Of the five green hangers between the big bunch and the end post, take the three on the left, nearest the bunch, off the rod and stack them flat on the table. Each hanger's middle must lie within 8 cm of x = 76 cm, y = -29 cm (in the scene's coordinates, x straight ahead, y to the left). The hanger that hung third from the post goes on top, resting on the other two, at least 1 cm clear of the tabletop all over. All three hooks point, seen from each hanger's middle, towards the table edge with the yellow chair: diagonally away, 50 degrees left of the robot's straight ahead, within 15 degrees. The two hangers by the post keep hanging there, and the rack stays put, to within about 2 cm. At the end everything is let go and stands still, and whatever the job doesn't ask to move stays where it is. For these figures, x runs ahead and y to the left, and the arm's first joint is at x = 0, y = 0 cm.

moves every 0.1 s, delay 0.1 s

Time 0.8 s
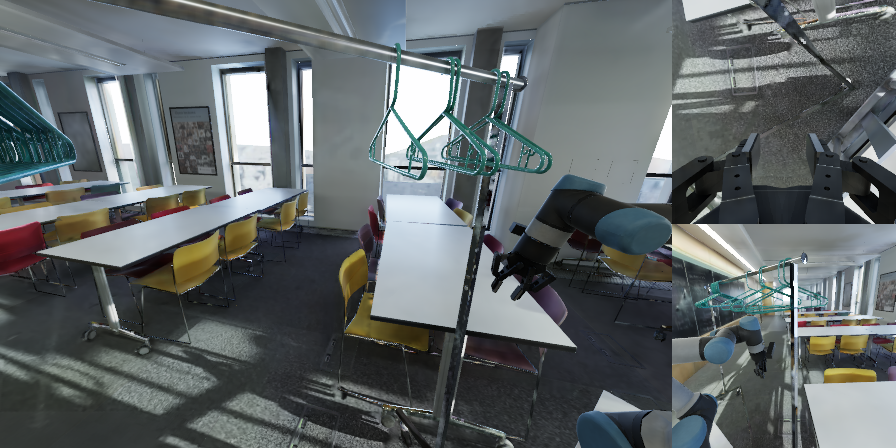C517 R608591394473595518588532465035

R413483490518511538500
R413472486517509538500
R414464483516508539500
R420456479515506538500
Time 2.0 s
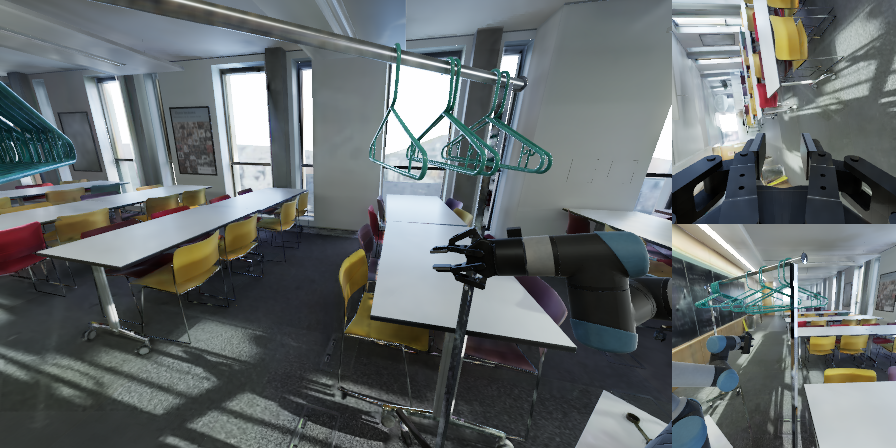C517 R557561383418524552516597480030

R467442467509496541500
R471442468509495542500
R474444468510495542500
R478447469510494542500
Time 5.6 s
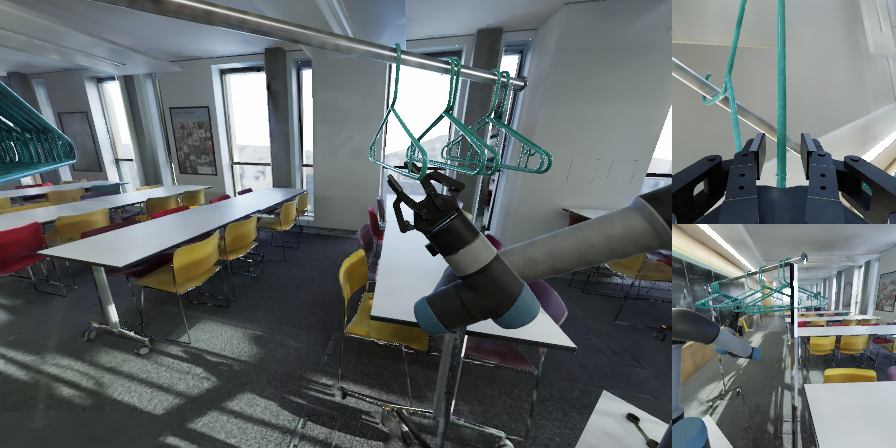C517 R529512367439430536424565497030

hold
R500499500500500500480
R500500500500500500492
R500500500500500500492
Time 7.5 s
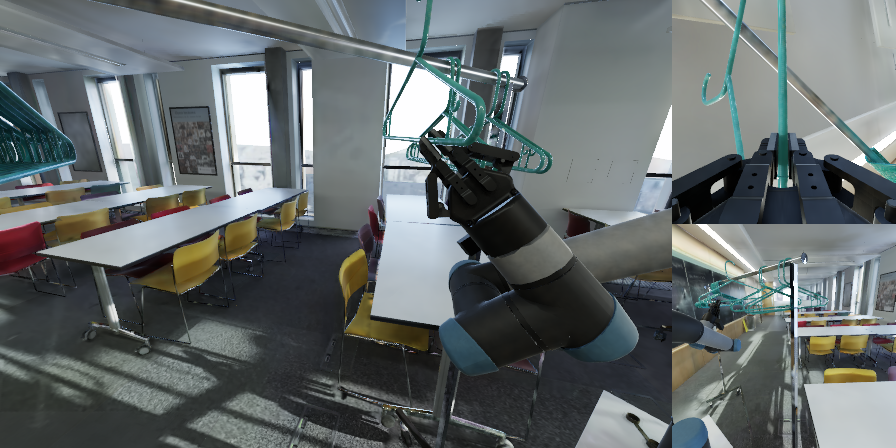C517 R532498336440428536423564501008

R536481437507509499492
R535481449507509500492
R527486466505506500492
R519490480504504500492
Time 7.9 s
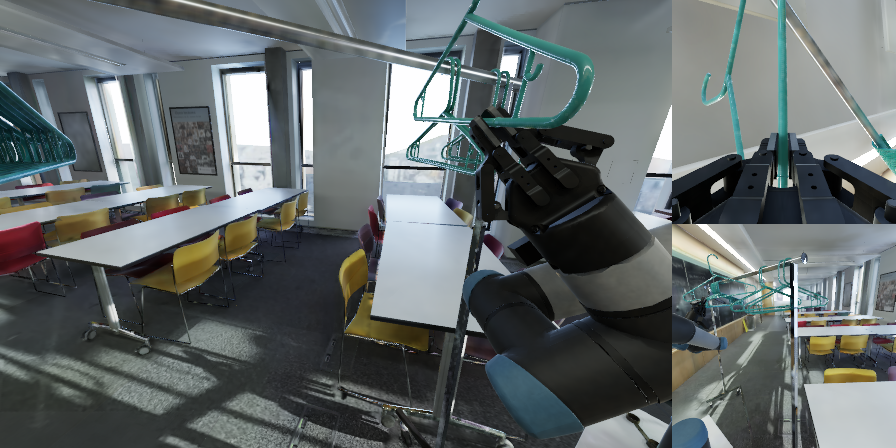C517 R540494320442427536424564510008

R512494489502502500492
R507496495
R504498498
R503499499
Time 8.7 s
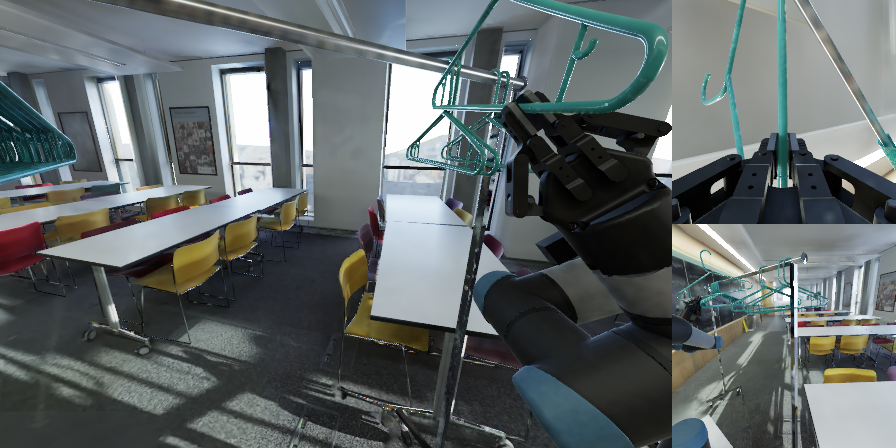C517 R544492316443426535424564513008

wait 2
R508493498502503500492
R517486496505506500492
R532476498507512501492
R544467501509516501492
R555461511510520501492
R563456521510524502492
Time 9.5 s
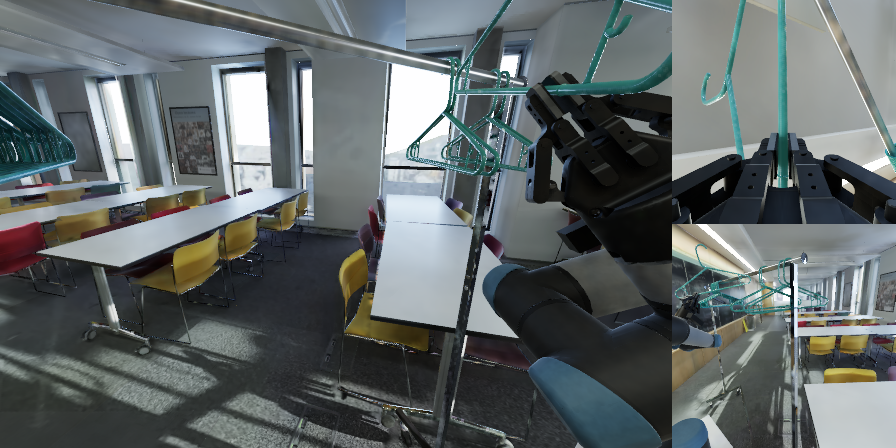C517 R550487316446424536426563523008

R569454537508527502492
R573453550507530503492
R575456562504531503492
R576458569503532503492
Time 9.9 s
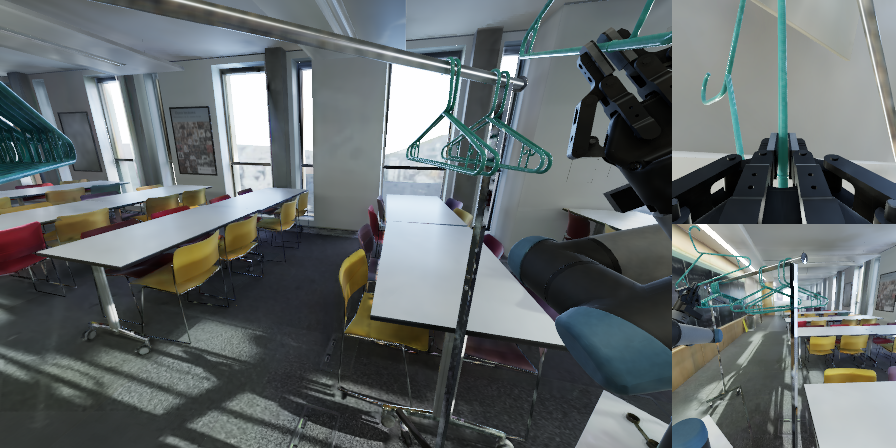C517 R566476323456420541432559542008

R575462575501533504492
R575465578500533504492
R574470581498533504492
R574473583497533504492
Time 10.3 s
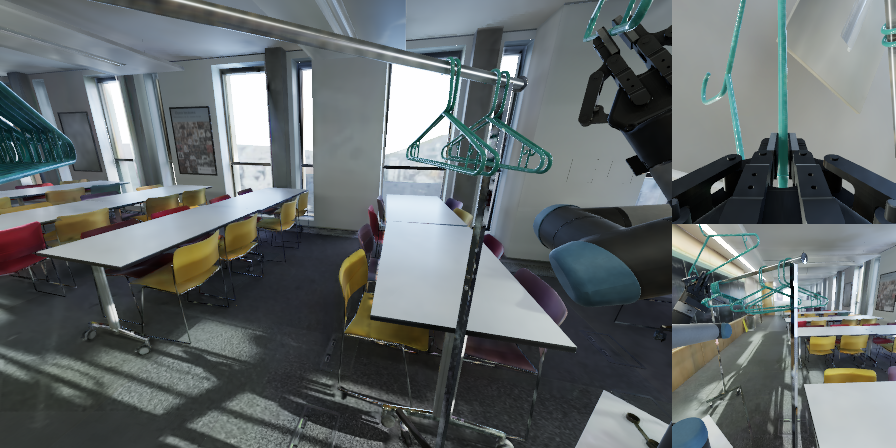C517 R584466341471418550444557560008

R574479584496533503492
R574483585495533502492
R575489586494532502492
R575495586493531501492
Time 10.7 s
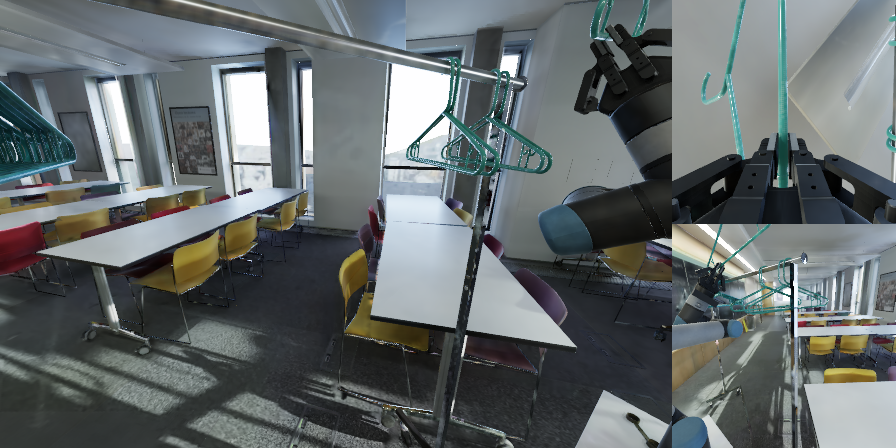C517 R602461362488419558461558572008

R575503586491530500492
R575510586490528499492
R574520584488525497492
R573528583486523496492
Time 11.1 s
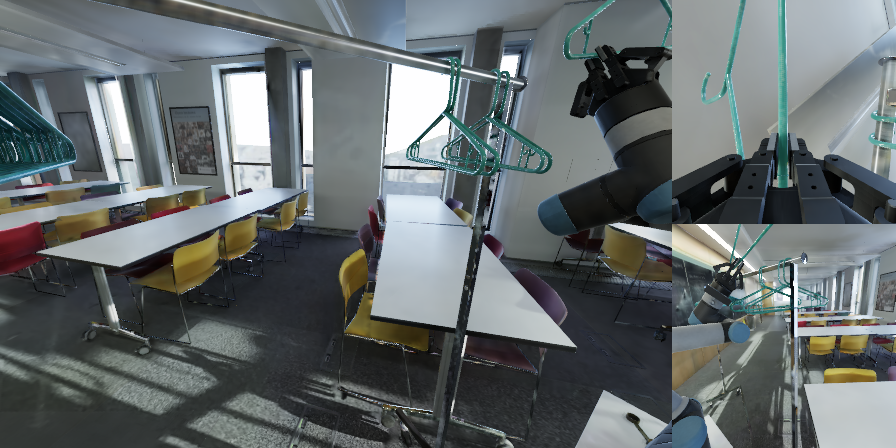C517 R619461383503424564479563575008

R571539581484519494492
R569547579482517493492
R565557576480513492492
R562564574479511491492
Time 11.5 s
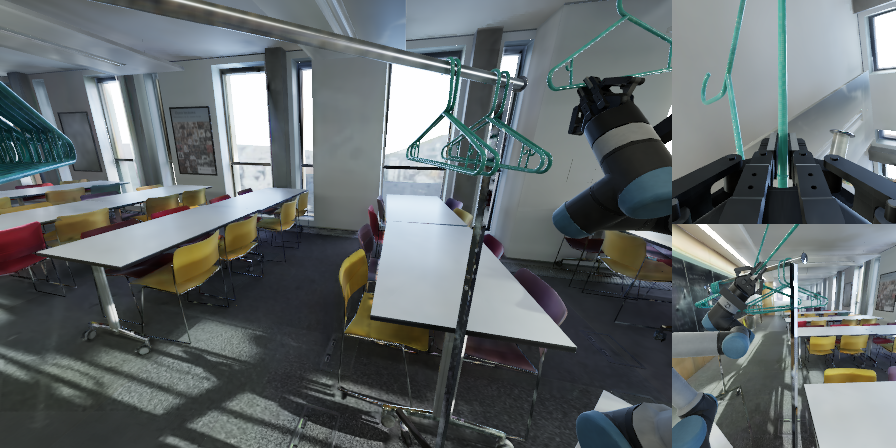C517 R635469402512432572495572569008

R558572571478508491492
R554577569477505490492
R548583567475502489492
R543587565474500489492
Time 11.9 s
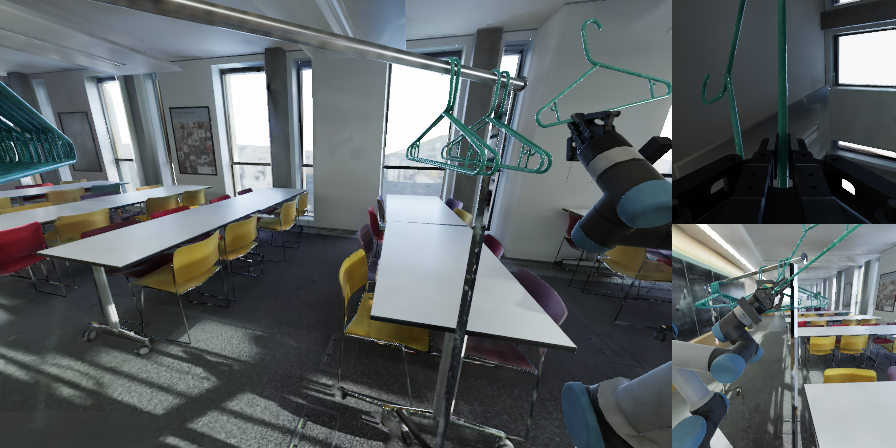C517 R649485420512445582506583555008

R536591563474498488492
R531594561474496488492
R525597559474494488492
R520599558474492488492
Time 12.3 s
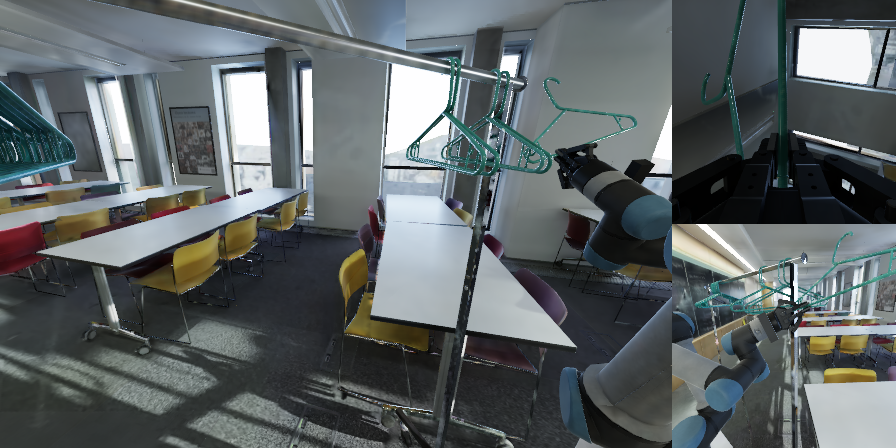C517 R657506435506463593515592536008

R516601555474490488492
R513602554474489487492
R510603551475487488492
R509604550476487488492
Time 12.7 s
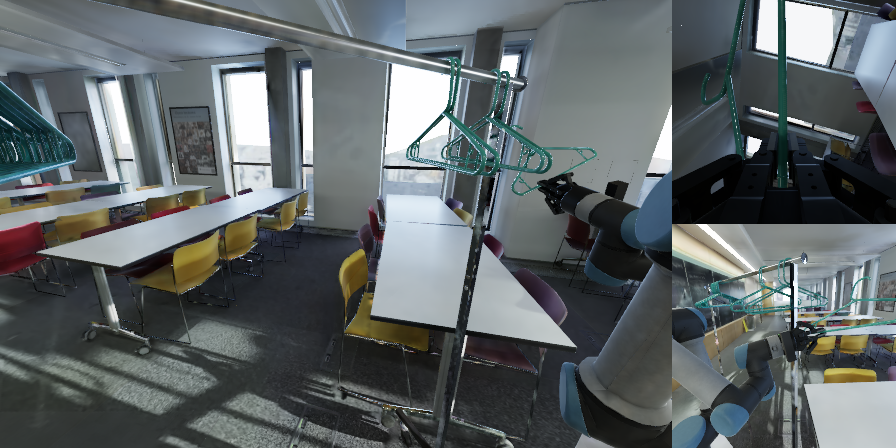C517 R661530449496484599523596517008

R507605548477486488492
R506606546478485488492
R504607544479484489492
R503607542479484489492
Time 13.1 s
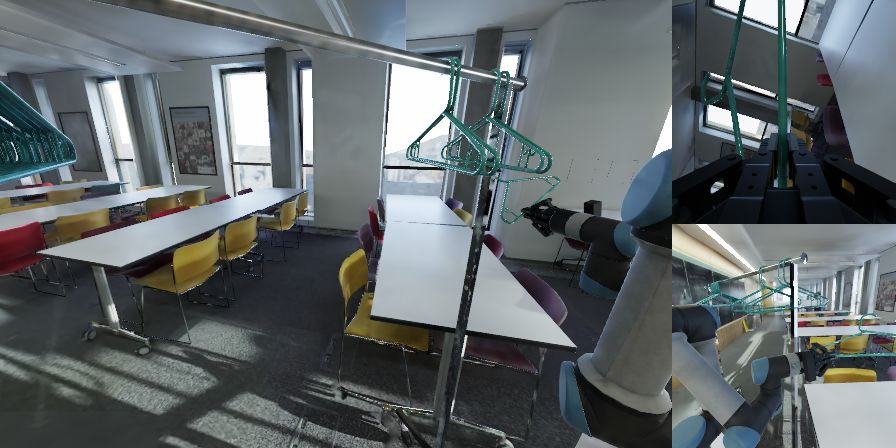C517 R663555461484505599532595501008

R502607541480484490492
R501607540481483490492
R500608538482483490492
R500609537483482490492
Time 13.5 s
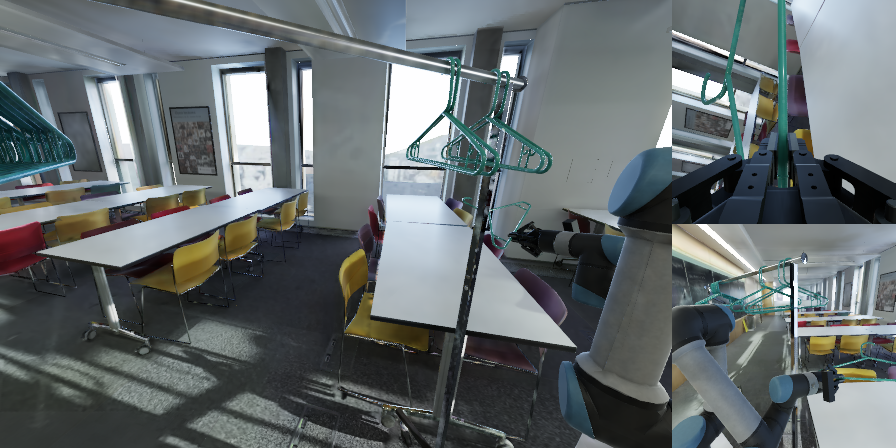C517 R663581471473523593541591489008

R499609535483482491492
R499609534484482491492
R499610532484482491492
R499610531485482491492
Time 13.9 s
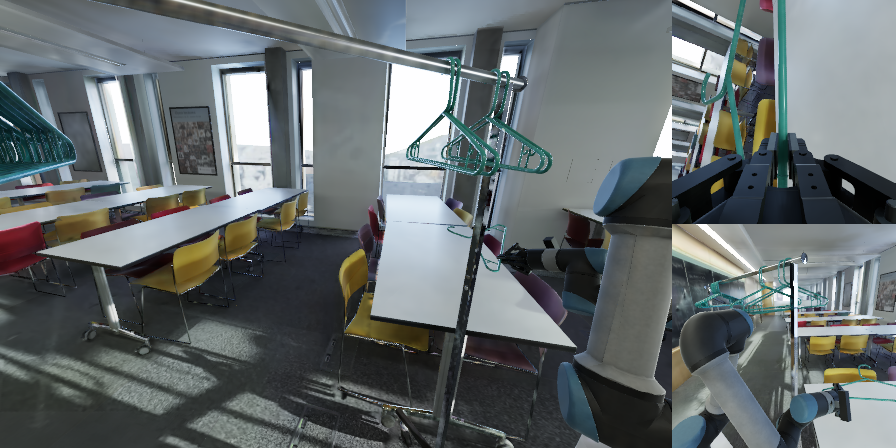C517 R663607479462539584550585483008

R499611530485481492492
R499611529485481492492
R499606526486482492492
R499601524487483493492
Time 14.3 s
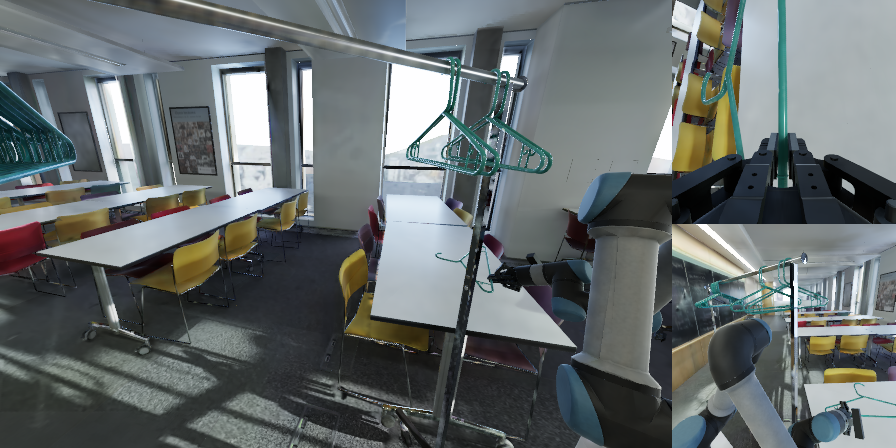C517 R663634487454552572559579481008

R499588520489485494492
R499577517491487495492
R500561513493489496492
R500547510495492497492
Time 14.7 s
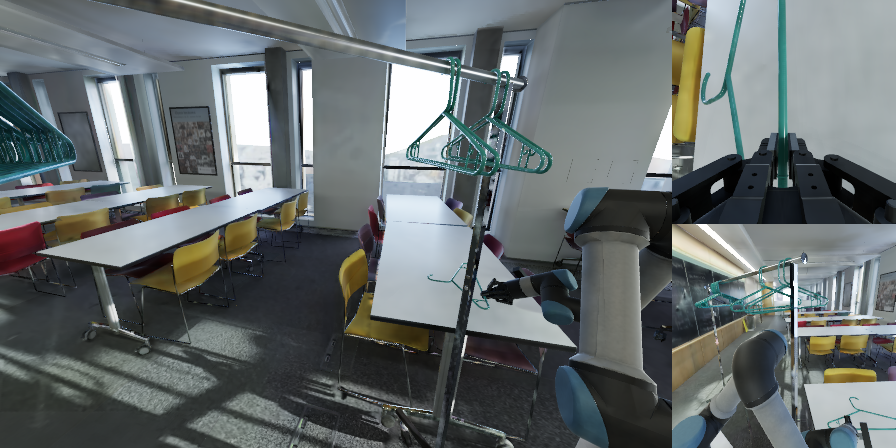C517 R663656492448561560565573481008

R500531507496494498492
R500519505498497498492
R500511503
R500506502
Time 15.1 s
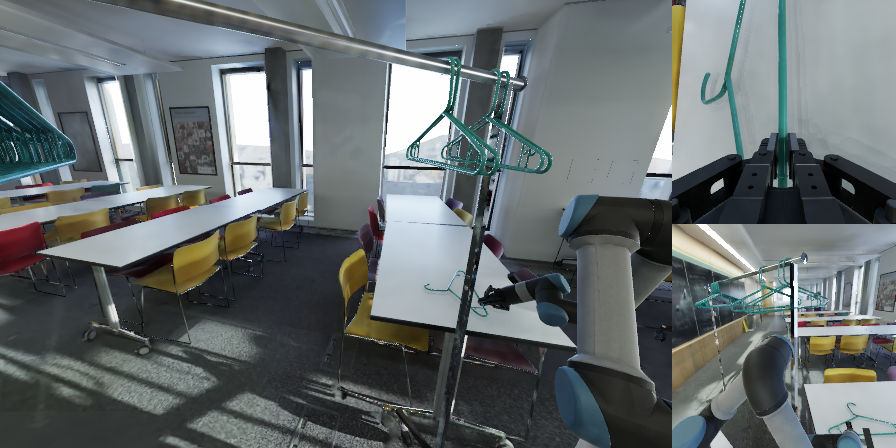C517 R663664493446564555568571482008

R500504502
R500502502
R501502502
R501501501
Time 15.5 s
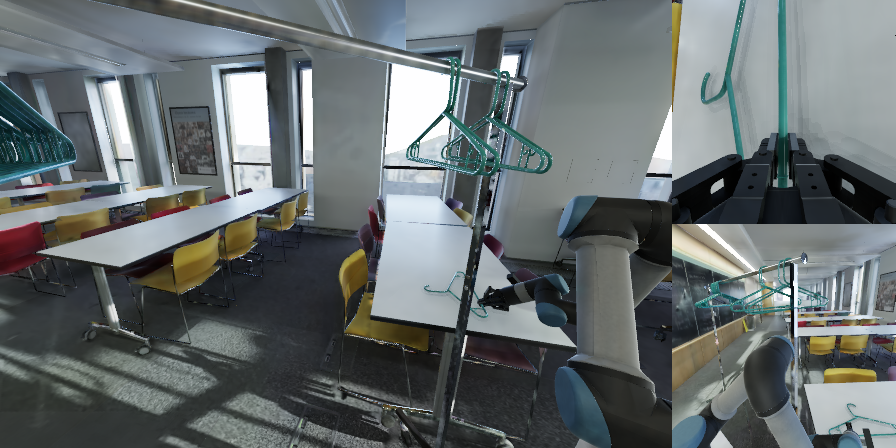C517 R663665493447565554568571482008

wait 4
R500500500
R501501500
R501502500
R501503500500499500492
R501503500
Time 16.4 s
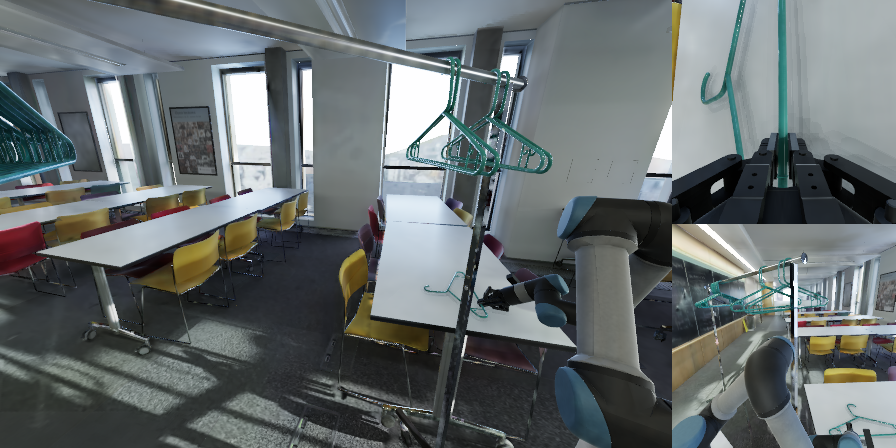C517 R663666494447565554569571483008

R501503500
R501504500
R501504500
R501504499
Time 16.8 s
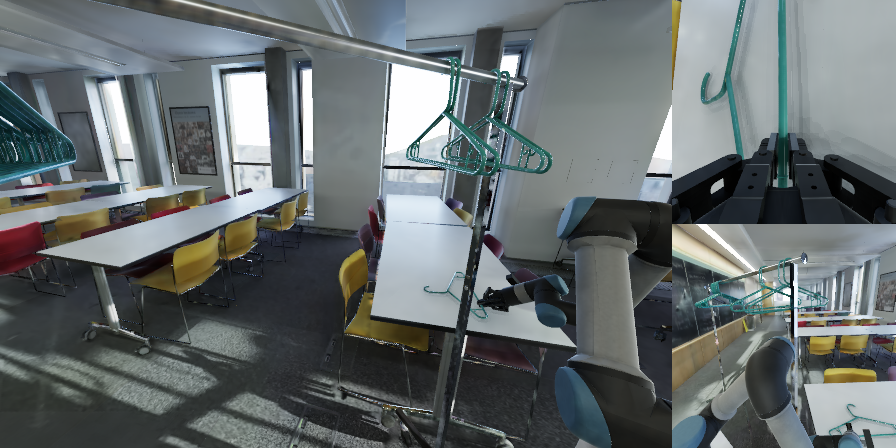C517 R663666494446565554569571483008

R501504500
R501504500
R501504500
R501504500
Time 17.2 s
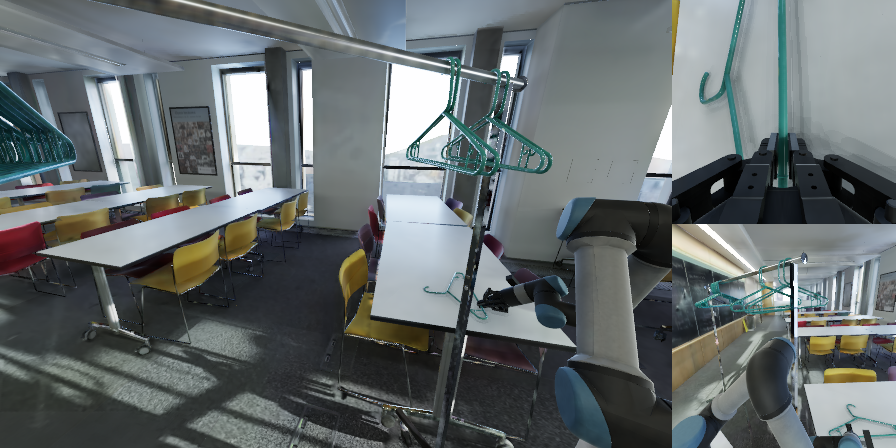C517 R663667494446565554569571483008

R501504500
R500500500
hold
R500499499
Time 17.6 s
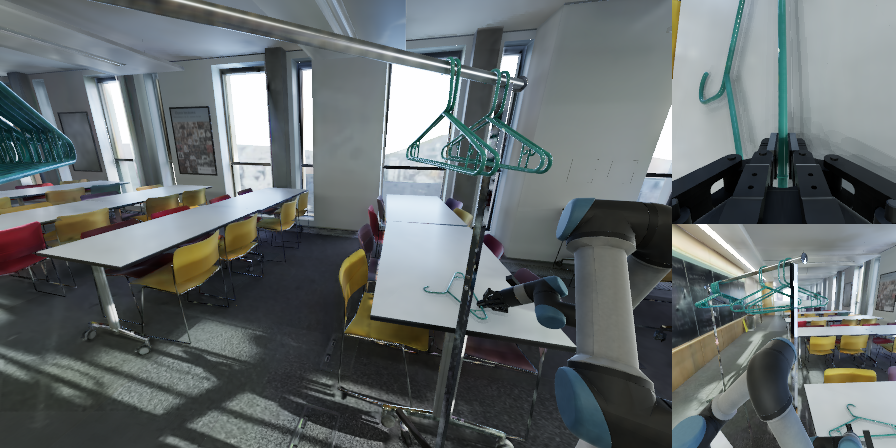C517 R663667494446565554569571484008

hold
R500497499500500500514
R500496499
R500495499500500500508
R500495499500500500508
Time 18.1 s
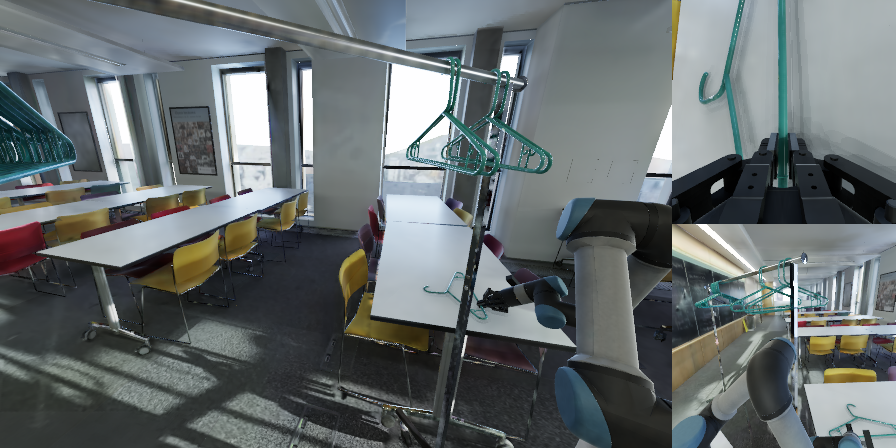C517 R663667494446565554569571484010

R504491495
R508489491500500500494
R515479484
R522471478
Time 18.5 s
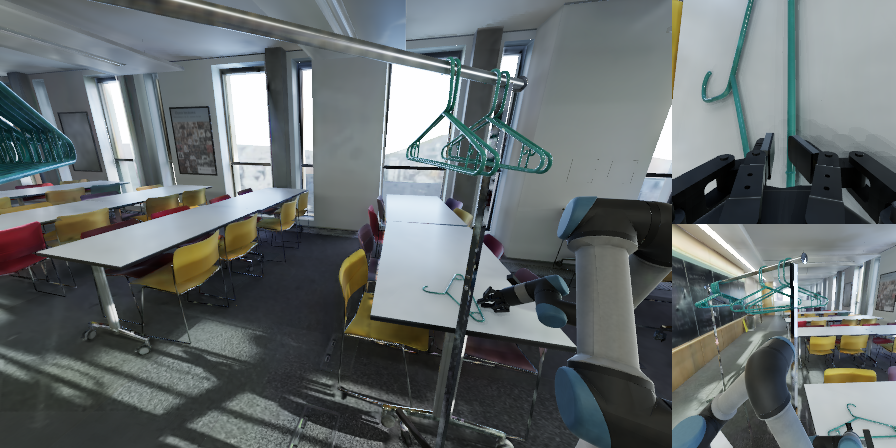C517 R663666493446565554569571484016

R528457472
R532445467
R530434465501502501500
R526426464502504502500
